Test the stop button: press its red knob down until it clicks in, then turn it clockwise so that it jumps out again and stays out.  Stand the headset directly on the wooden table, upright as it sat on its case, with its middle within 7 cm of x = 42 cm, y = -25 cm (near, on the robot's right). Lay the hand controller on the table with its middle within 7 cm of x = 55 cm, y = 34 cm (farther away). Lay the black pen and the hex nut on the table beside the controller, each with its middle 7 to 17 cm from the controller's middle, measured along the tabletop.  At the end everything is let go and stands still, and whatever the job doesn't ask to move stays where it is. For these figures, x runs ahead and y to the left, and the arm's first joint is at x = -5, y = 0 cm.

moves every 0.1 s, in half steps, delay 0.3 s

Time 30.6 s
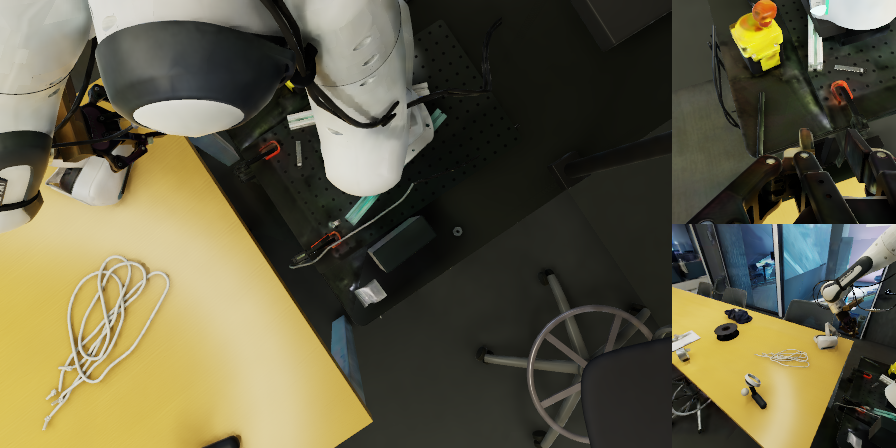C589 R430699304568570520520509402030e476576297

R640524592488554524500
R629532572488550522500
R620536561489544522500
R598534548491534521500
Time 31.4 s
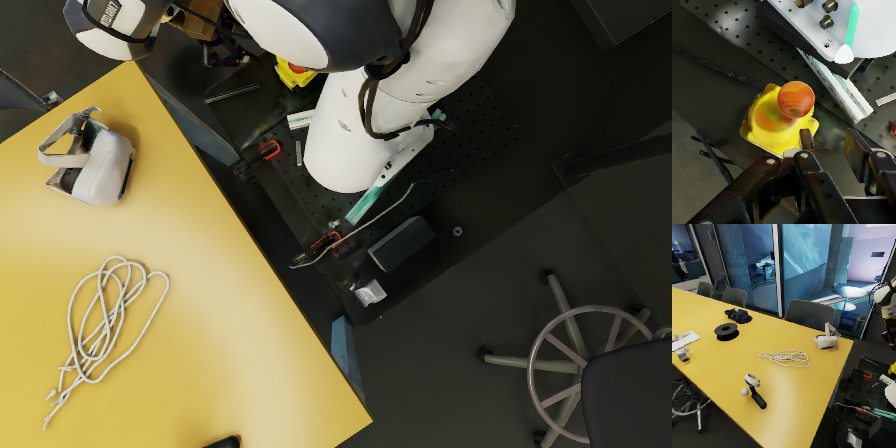C589 R469708333558579482466504406030e503569303

R502496510498500510500
R495494509498498510500
R492494508497498508500
R492494508497498508500
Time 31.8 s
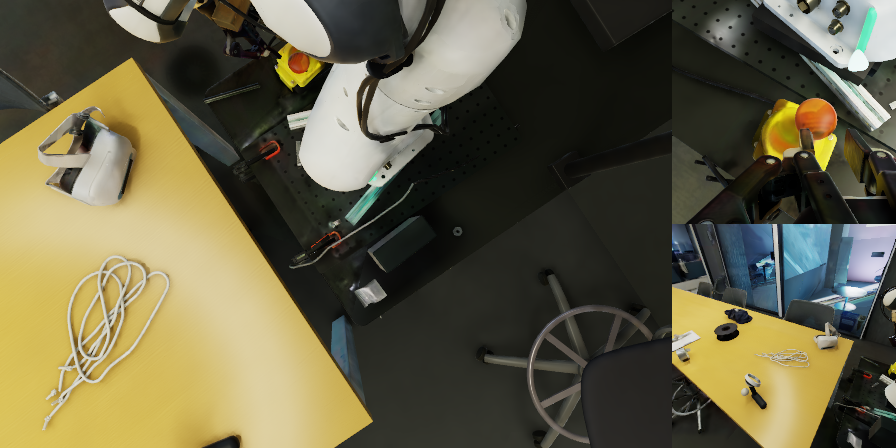C589 R475710335555580478460503409030e506569303

R492494508497498508500
R494494507499498507500
R495494504
R496496502
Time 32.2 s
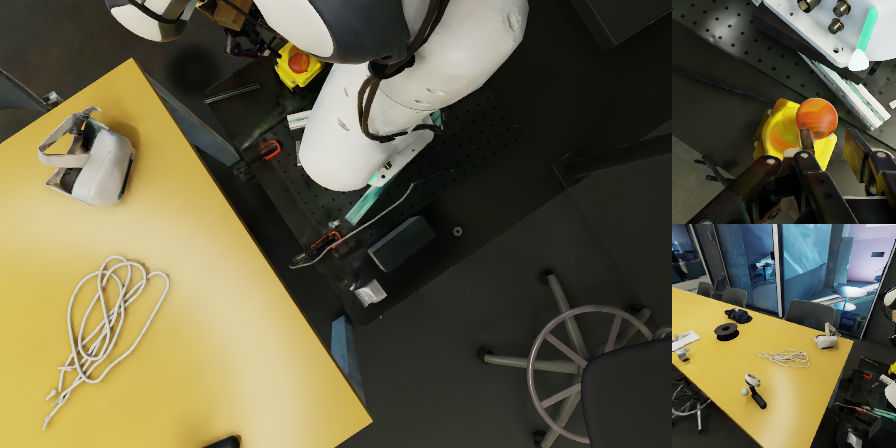C589 R474710335554581478460501408030e507569303

hold
hold
hold
hold
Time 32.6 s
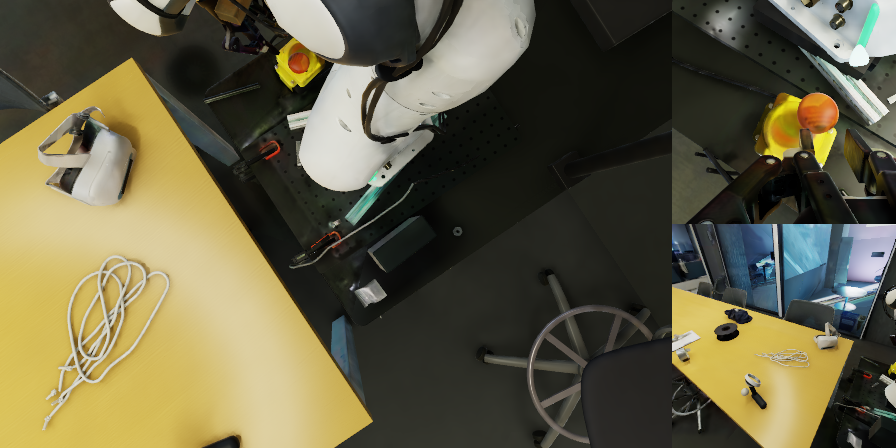C589 R474709336552582478460500408030e509569302

hold
hold
hold
R506504498499500498470
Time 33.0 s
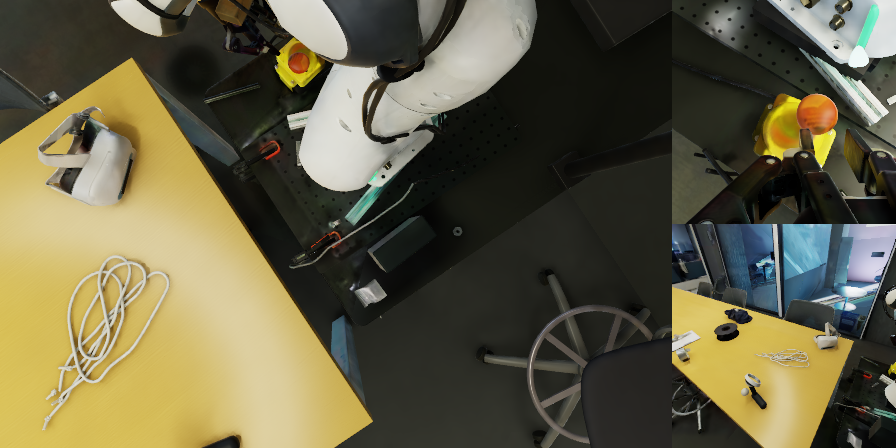C589 R474709335552582478460500408030e509569302

R511506495499500498470
R518508492499500498473
R520510492500500500483
R522510491500500500493
R522508491
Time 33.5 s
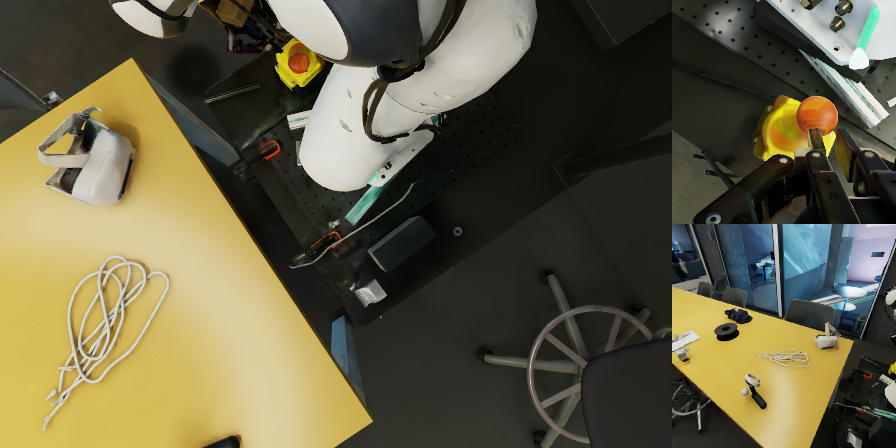C589 R475710335553582477461500408007e509569302

R522506491
R522504491
R522506491
R523506493
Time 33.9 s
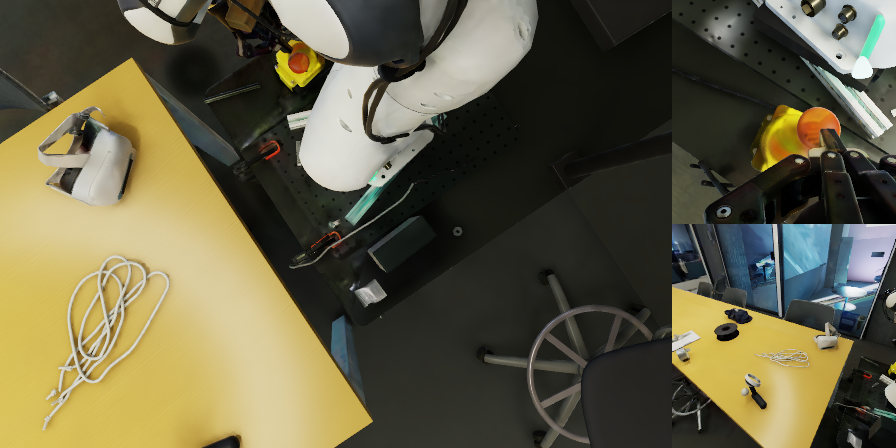C589 R478712333554581478462500408000e510569302

R523508493
R524510495
R518514497
R513518499
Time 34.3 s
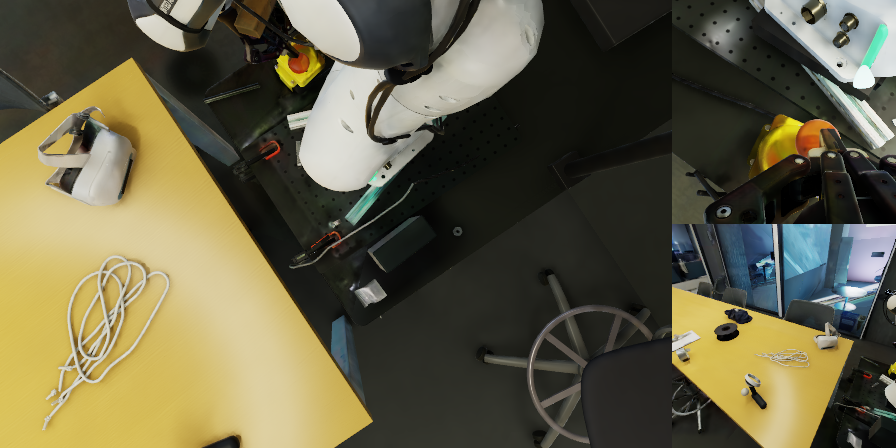C589 R481713332554581478462499407000e512569302

R509518501
R508516503
R507518506
R505518507501506497500
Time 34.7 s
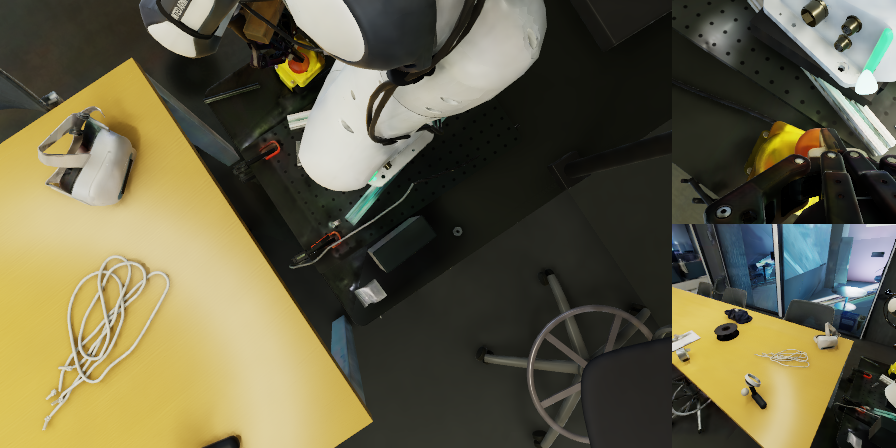C589 R483715331553582478463499407000e512569302

R505520507501506497500
R505520507500506496500
R507520506500506496500
R505520507500504496500
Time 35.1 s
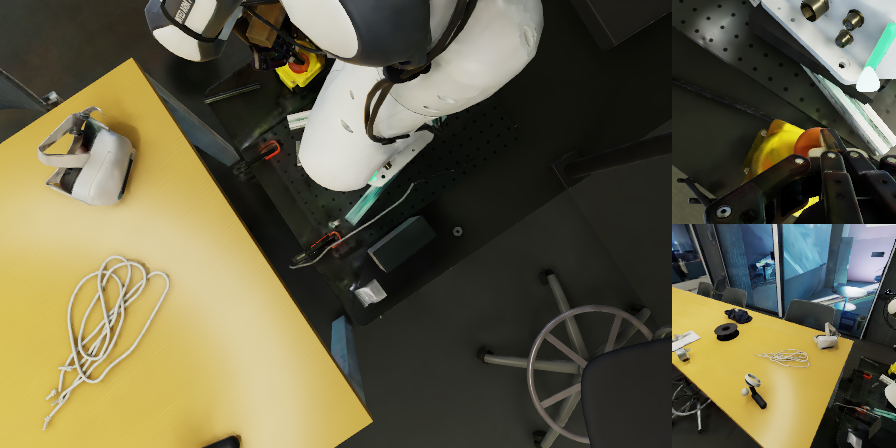C589 R483717331552583478463499407000e511569302

R504524505501504497500
R504528505501504497500
R504530505501504497500
R506530504500506496500
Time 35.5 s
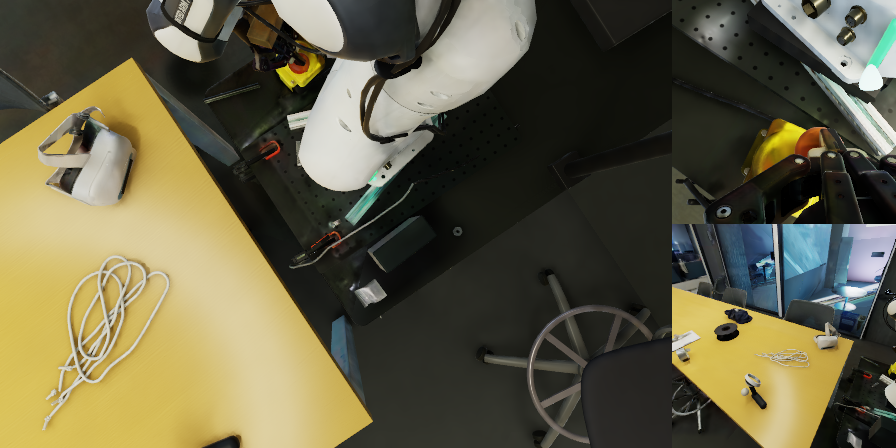C589 R483718331552582478463499407000e509569303

R506534504500506496500
R500500500500500500500
hold
hold
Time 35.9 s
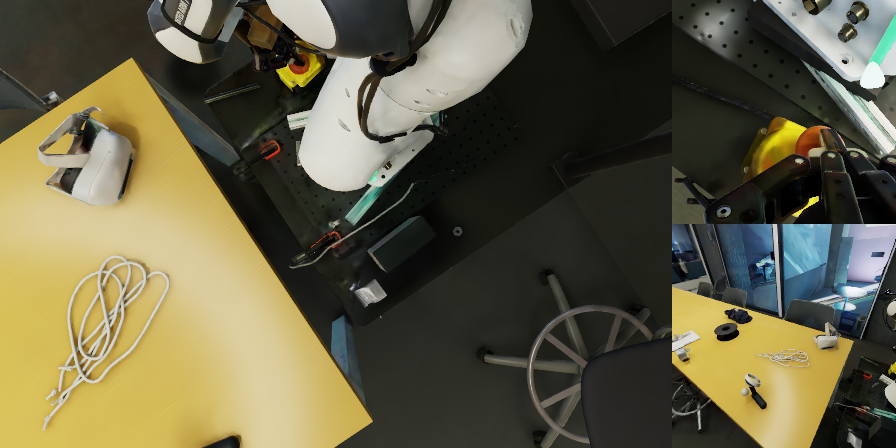C589 R483719331552583478463499407000e509569303

hold
R500490500501502497540
R500480500501506497540
R502480504501506497540
R505482507500506496540
R509494505500506496538
R509504505500506494529
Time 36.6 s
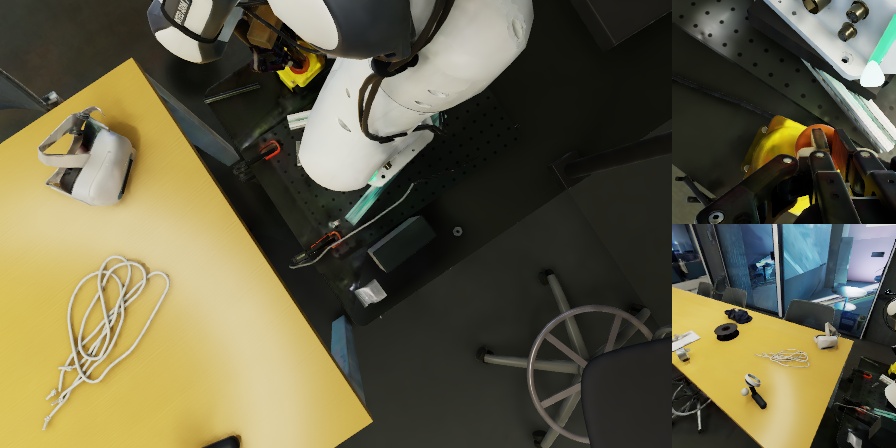C589 R482718331551583478463499407022e509569303

R509516505500506494520
R509528505500506494510
R507534506500506496500
R506534504500506496500
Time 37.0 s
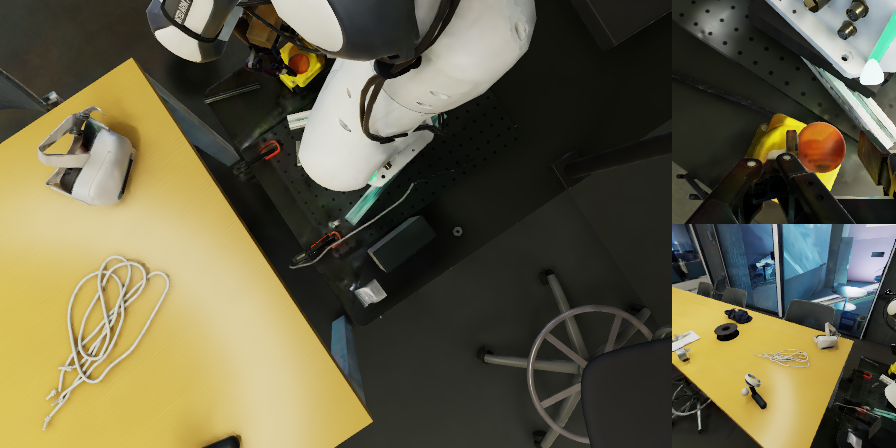C589 R482719331551583478462499407059e508569303

R504526505500506496500
R504516505500506496500
R502508506501506497500
R500504504501506497500
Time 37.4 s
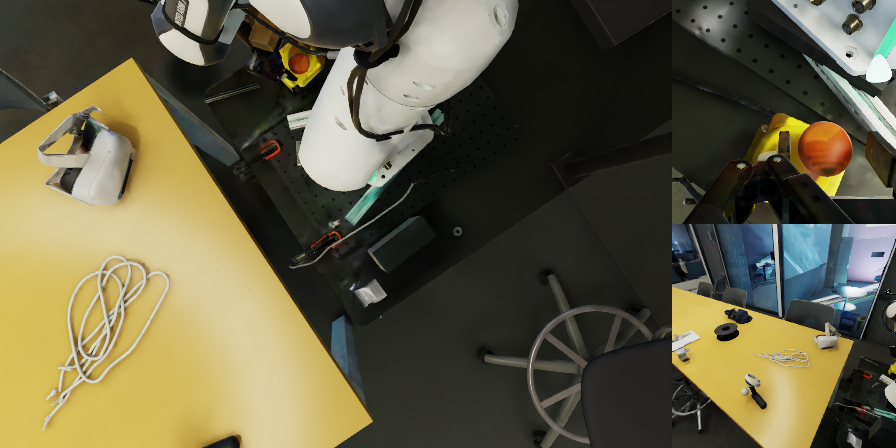C589 R483723331552583478462499407059e505569305

R498502505
R500502504
R498502505
R500502504
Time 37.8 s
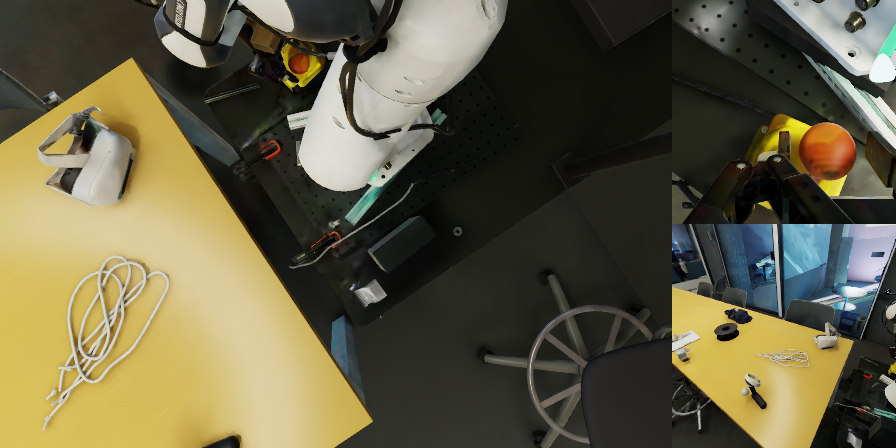C589 R483723331552582478462499407059e503569306

hold
hold
hold
hold
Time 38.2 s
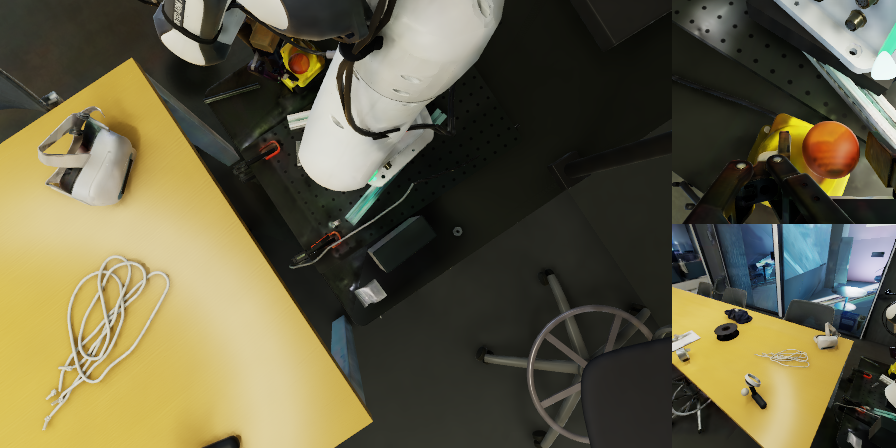C589 R483724332553582478461500408059e502570307

hold
hold
R498498496500498500460
R498498496500498500460
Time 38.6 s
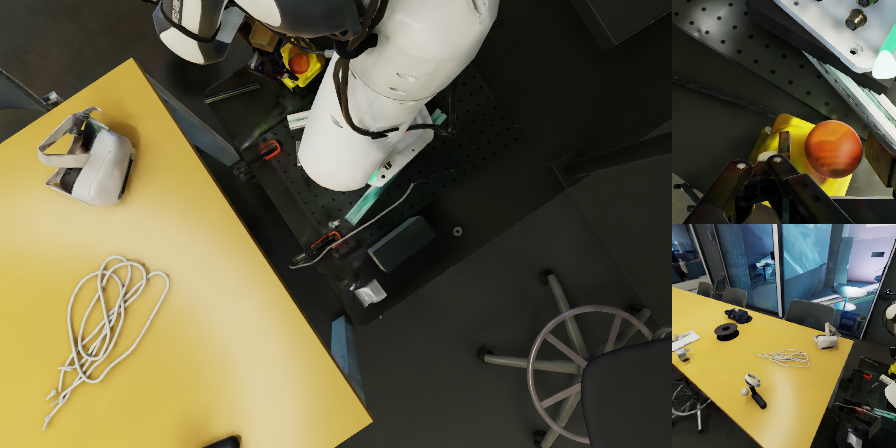C589 R483724332553582477460500408059e501570307

R498498496500498500460
R498498496500498500460
R498498496500498500460
R498498496500498500460
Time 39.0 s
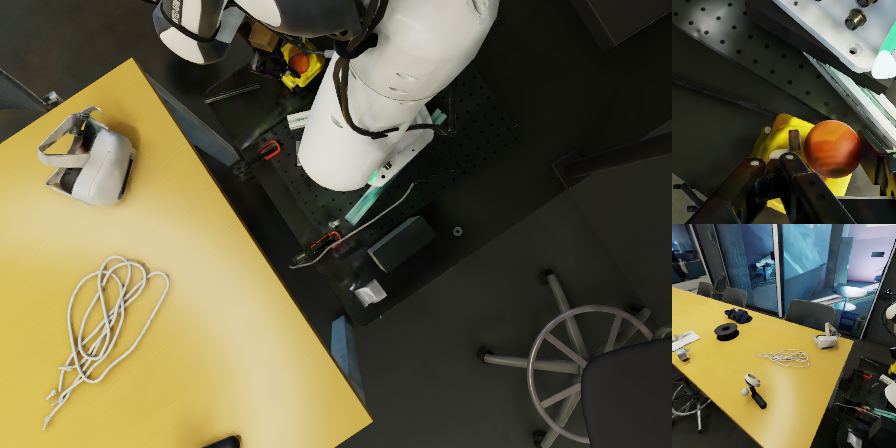C589 R483724332553582477460500409041e501570307

R498504496496498502460
R498512496492500501490
R499516498492500501490
R500522500492498501490
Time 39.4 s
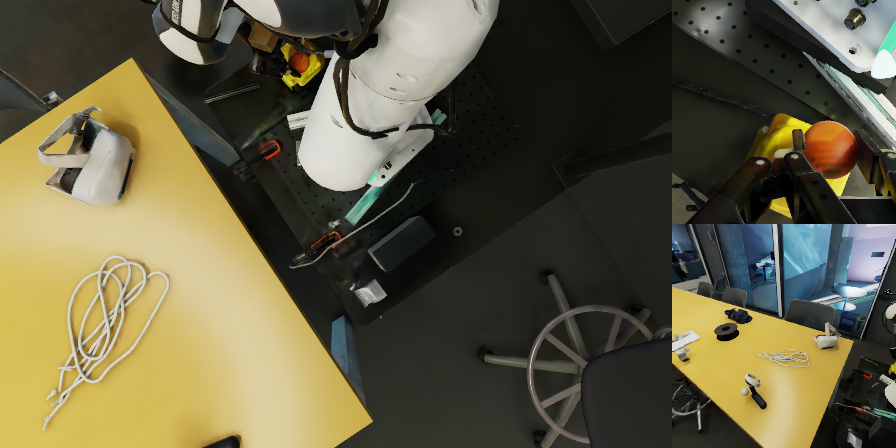C589 R483724332553582477460500408041e501570307

R500520500494514500490
R502520499494530500490
R503518501496546500490
R504518500496554500490
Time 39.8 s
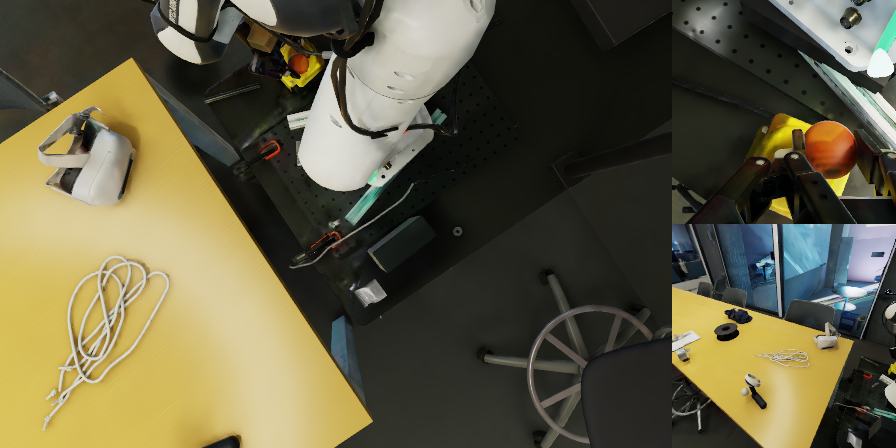C589 R482724331552582475458499409041e500570308

R505518502497556497490
R505518502497556497490
R505516502497556497490
R505516502498558496490
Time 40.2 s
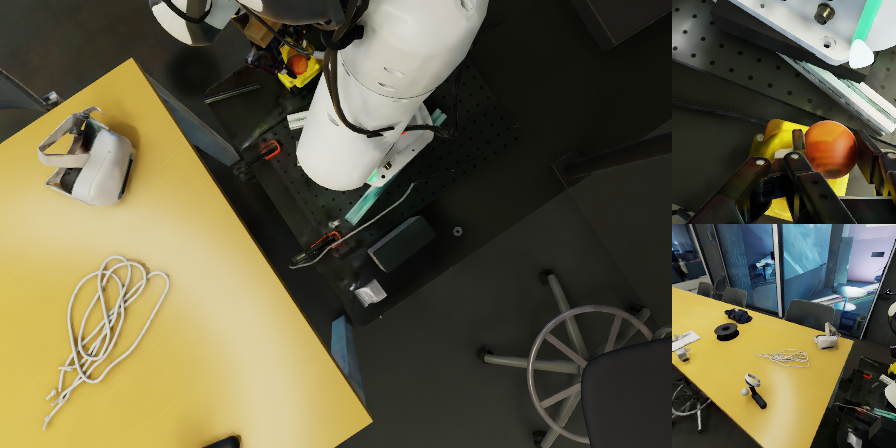C589 R482724330544581462438497422041e500570309

R505516502498558496490
R506516504498558496490
R506514504498558496490
R506514504500558496490
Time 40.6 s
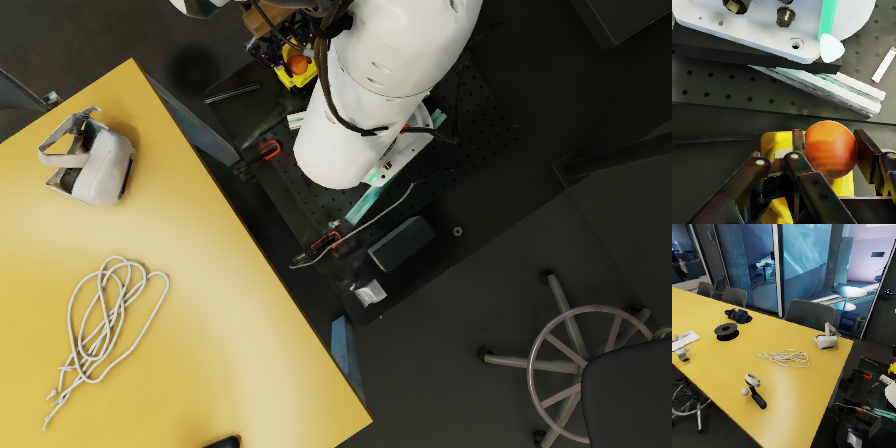C589 R481724330532581450418497443041e501570311

R506496504500554496490
R509478505500550496490
R510482502500520496490
R510486498499490498490
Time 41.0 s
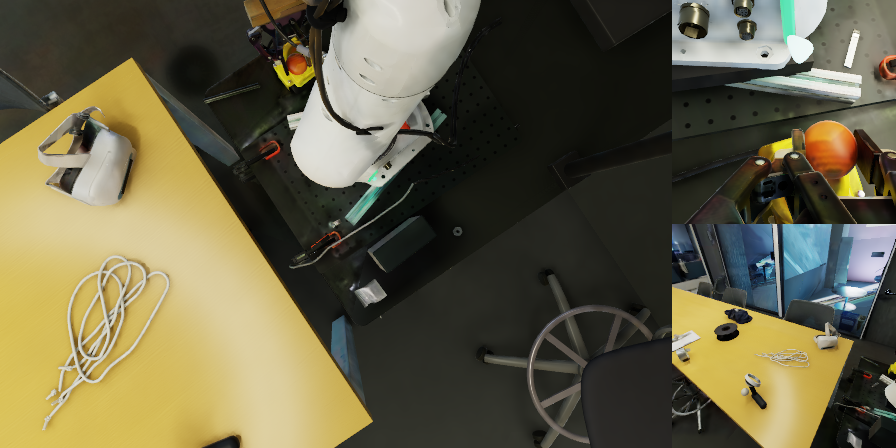C589 R480724330517580442405497468041e503570312

R509492496500468500490
R511496495500454500490
R509494496500446500490
R507494497498442501490
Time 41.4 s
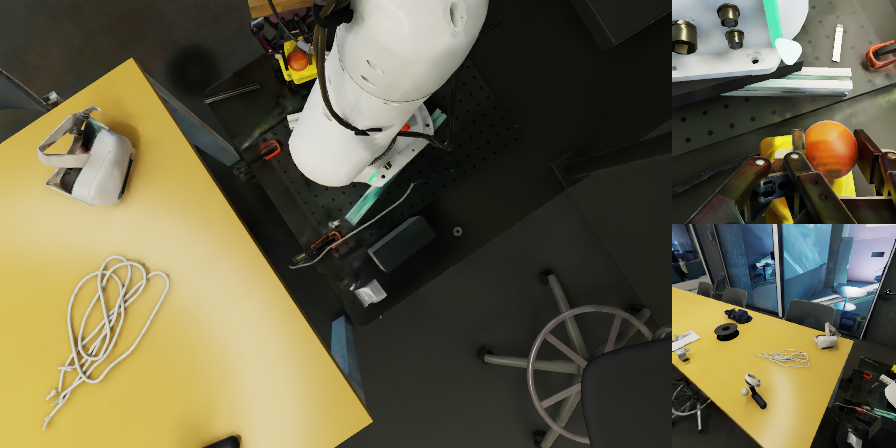C589 R481723331515580442404498472041e505570311

R507494497498442501490
R508494499498442501490
R508494499496440502490
R508494499496440502490
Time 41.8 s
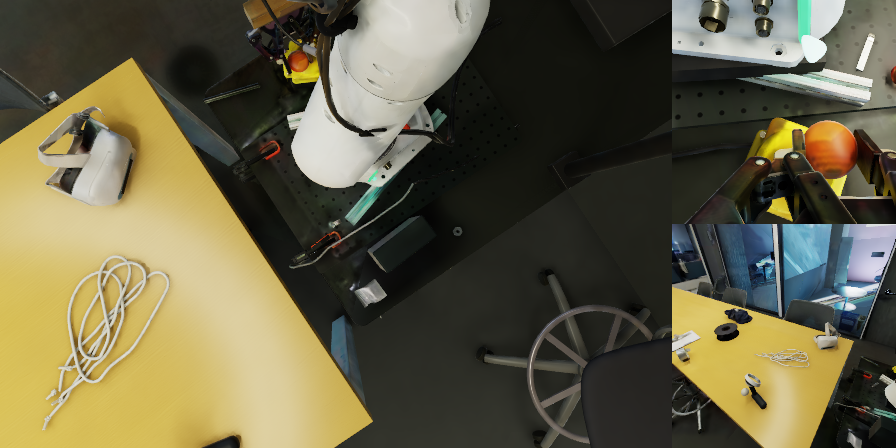C589 R482723331530581449415499448041e503570310

R511494500496440502490
R511494500498440501490
R511494500502442499490
R511494500506442500490
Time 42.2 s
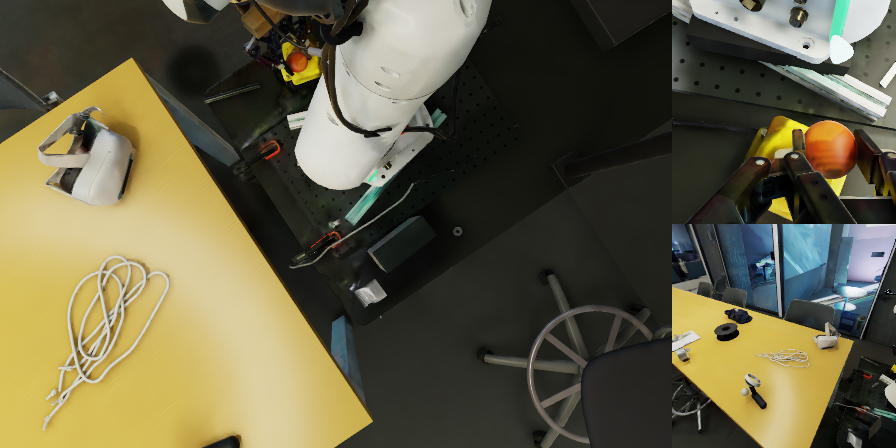C589 R482723331542581460433498426041e501570309

R511494500504458500490
R509496501503472503490
R508496503502486504490
R507496506502492504490
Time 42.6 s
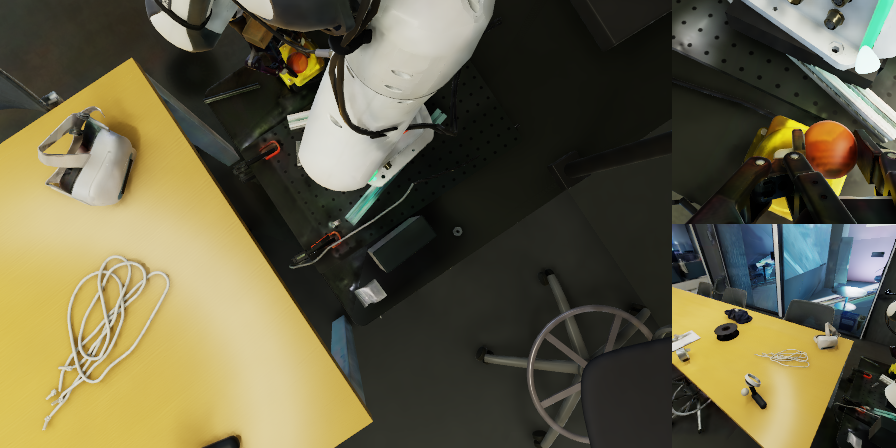C589 R482723331553581473455500411041e501570308

R505496507502492504490
R505496507502494504490
R506498504
R505498502
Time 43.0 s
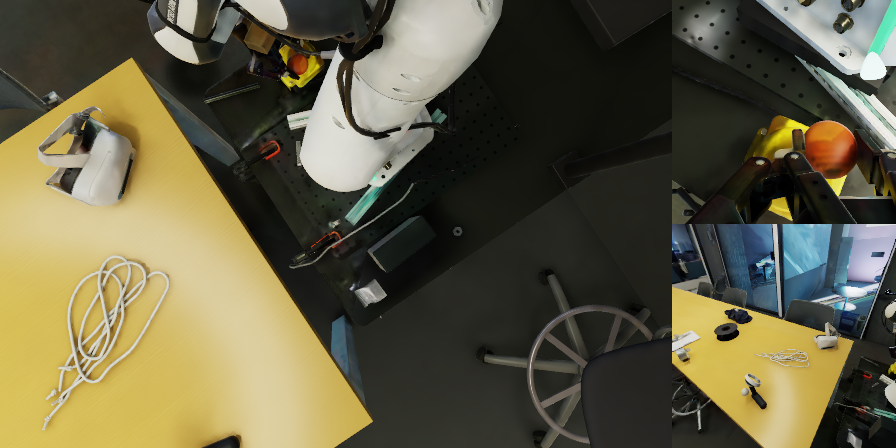C589 R482723331553581476458501409041e502570306

hold
hold
hold
hold
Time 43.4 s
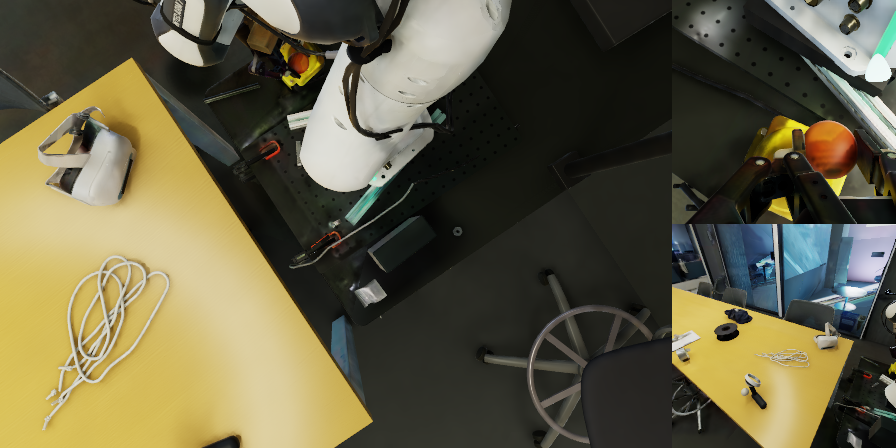C589 R483722331553582478460501408041e504569306

hold
hold
hold
R500502500499500498517
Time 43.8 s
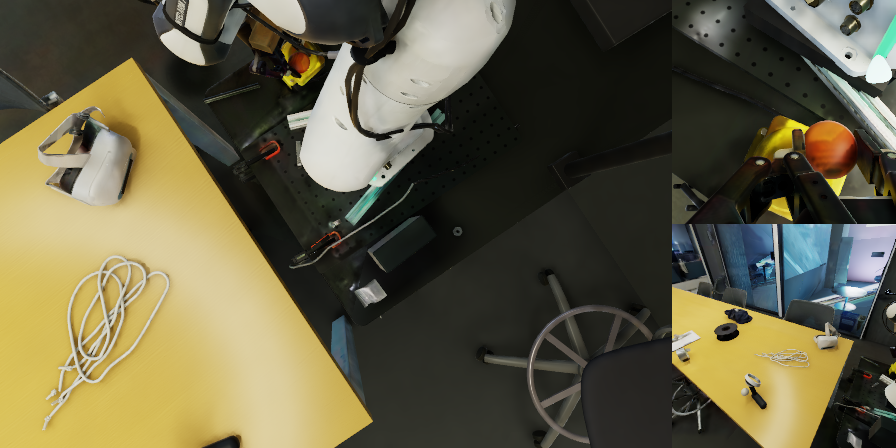C589 R483722331552582478460500408041e505569306

R500502500499500498517
R500502500499500498517
R500502500499500498511
R500502500
R500502500
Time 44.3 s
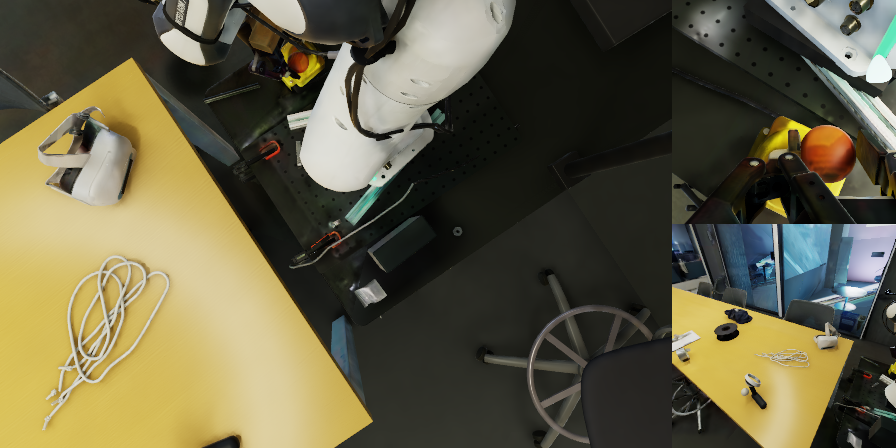C589 R483722331552582478460500408056e505569306

R498502501
R498500501
hold
hold
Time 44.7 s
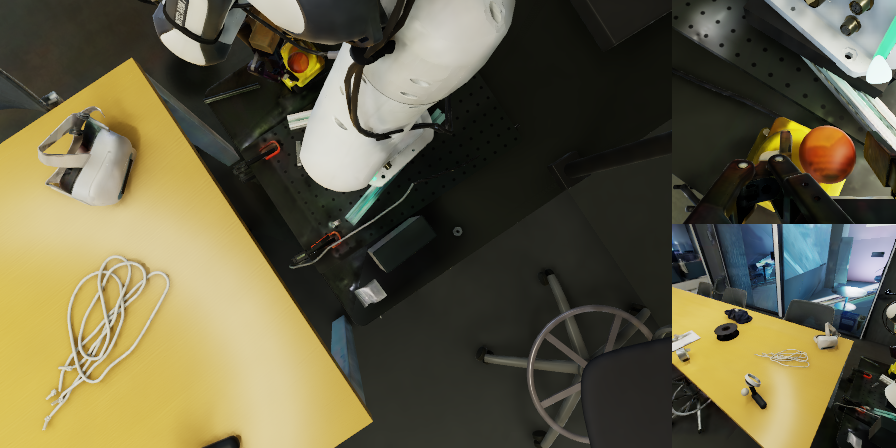C589 R483722331553582477460500408058e504569306

hold
hold
hold
hold
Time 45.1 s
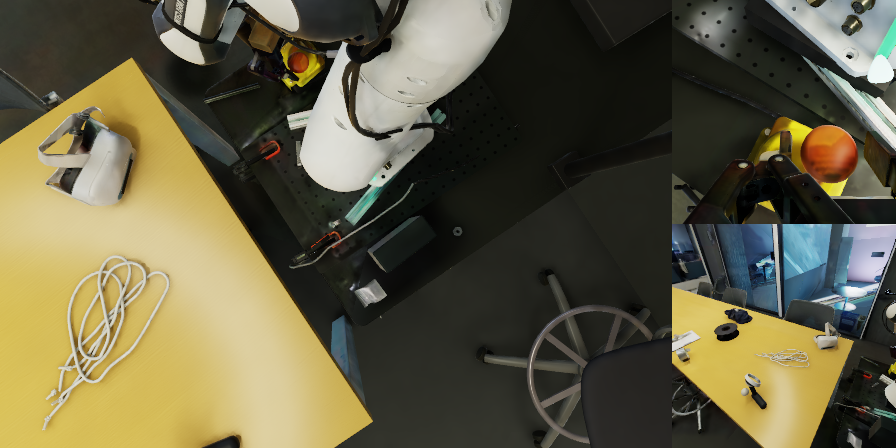C589 R483722331553582478460501408058e504569306

R494482500
R488466503
R480448504
R473436503499500503500
R445442499498486512500
R423454497498474522500
R385472494497458534500
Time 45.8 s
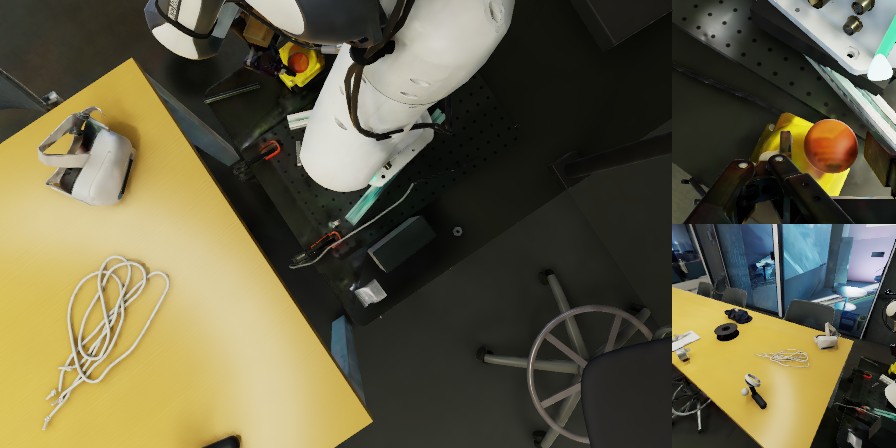C589 R481718333554581478460501408058e506569305

R358488492497448540500
R354516487497442545500
R362538481496438547500
R395564472496442543500
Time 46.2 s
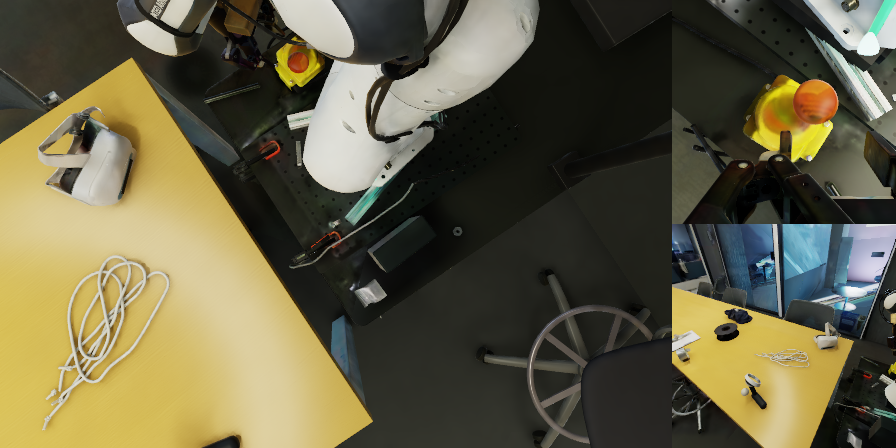C589 R466714334545588486478496403058e509569303

R425582466495446541500
R458590461494454533500
R479588461493460525500
R490572470498472520500
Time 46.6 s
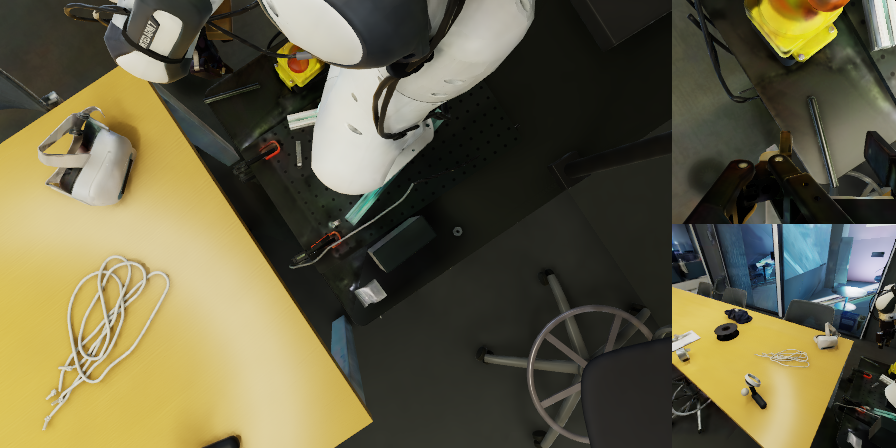C589 R447720332526597496510494401058e504569303

R493556477499480518500
R496534486499488513500
R501518491499494509500
R500506496500498506500
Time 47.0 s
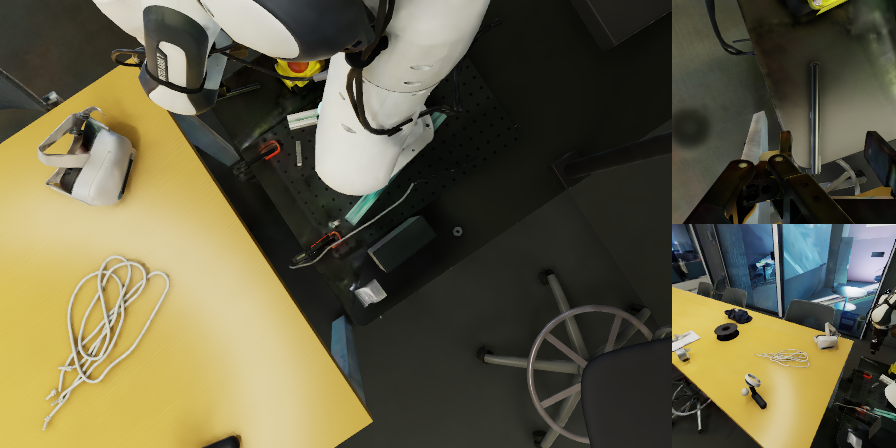C589 R444731327515599498529494404058e495570305

hold
hold
R503500497
R503500497
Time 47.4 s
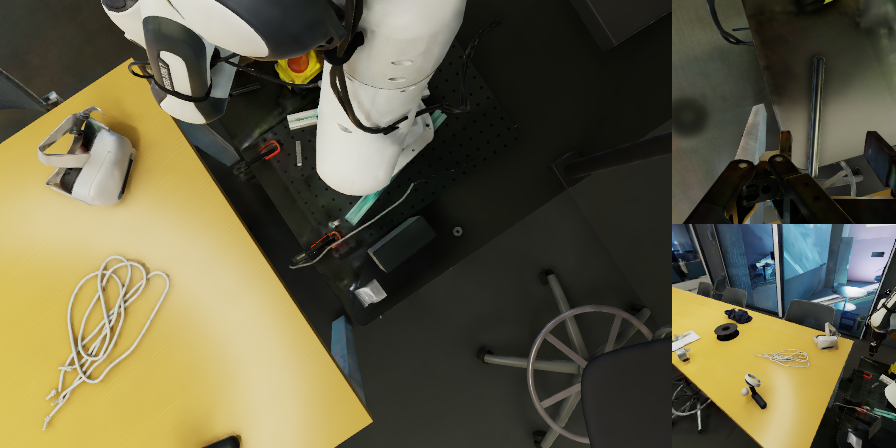C589 R443733327513599499531494405058e491571306

R503498497
R501496497
R499496498
R499496498
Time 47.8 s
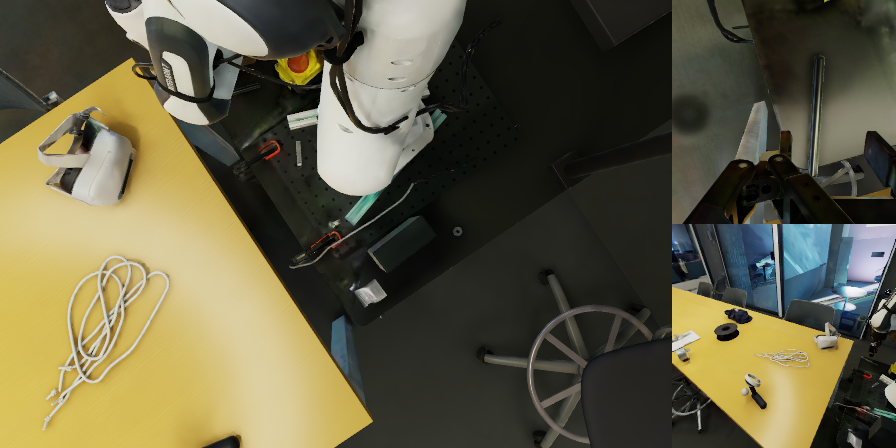C589 R444734326512599499531495405058e491571306

R500496500
hold
hold
hold
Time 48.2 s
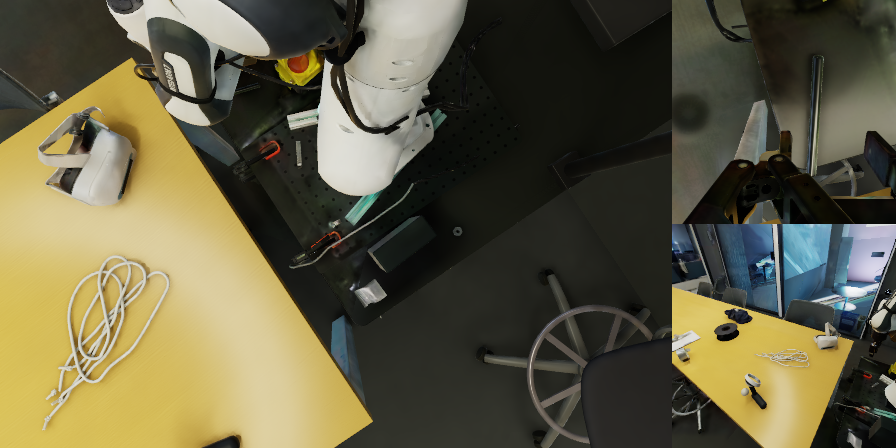C589 R444733326511599499531495405058e492571306

hold
hold
hold
R503514501500500496472
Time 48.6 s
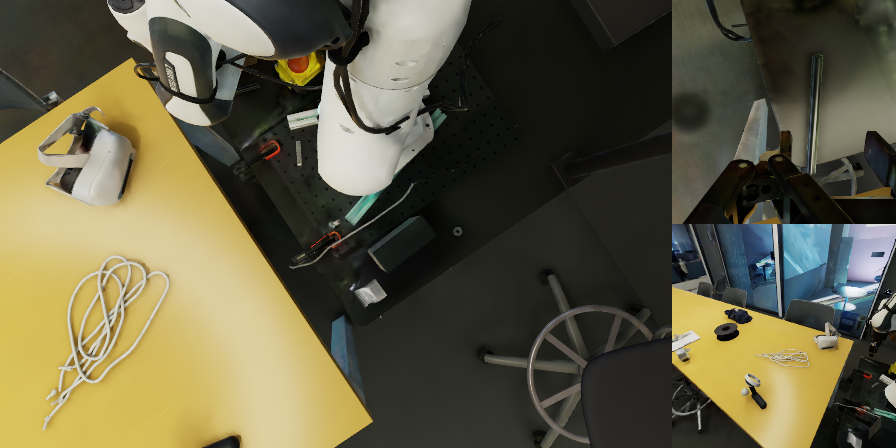C589 R444733326511599499531495405058e492571306

R504528500501502493472
R506552500506502493476
R504572498508504494486
R502578499511506495495
R502578499510506498500
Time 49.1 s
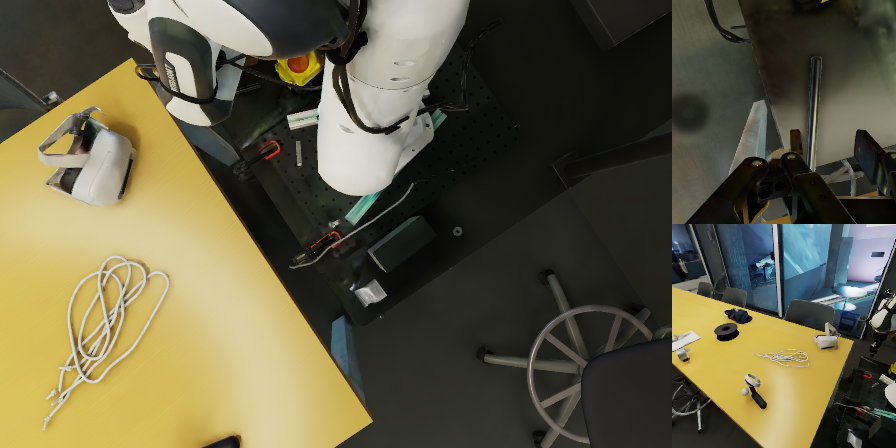C589 R444734326512599499531495405034e489572306

R499564503507506497500
R496550506506504498500
R492538508506504498500
R489530505504504498500
